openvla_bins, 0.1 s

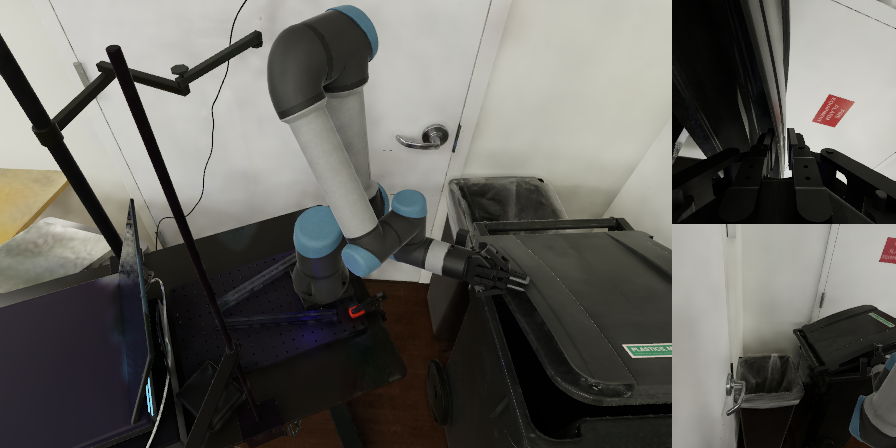R 387 122 922, 86 26 -43, 2 -87 -49, 12. Camera 1014, 0 -66 -75

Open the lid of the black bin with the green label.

128 124 127 124 128 128 36
